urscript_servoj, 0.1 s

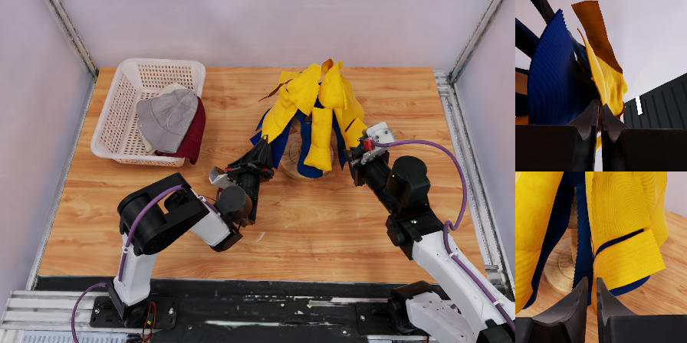R joints 17 54 28 17 -9 -9, 325 -182 209, 88 45 -14, 46 -88 13, 9. L joints -52 116 39 90 -46 -119, 362 12 192, 98 -9 15, -6 63 78, 3. Camera -161 -6 962, 50 3 -87, 3 -100 -2
servoj([0.3036, 0.9363, 0.4953, 0.3043, -0.1601, -0.1644]) # right
rq_move(228) # right
servoj([-0.9059, 2.0301, 0.6825, 1.5719, -0.7951, -2.0694]) # left
rq_move(247) # left

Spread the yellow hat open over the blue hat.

servoj([0.3013, 0.9345, 0.4986, 0.2785, -0.1566, -0.1655]) # right
rq_move(255) # right
servoj([-0.9090, 2.0311, 0.6761, 1.5470, -0.7881, -2.0608]) # left
rq_move(255) # left
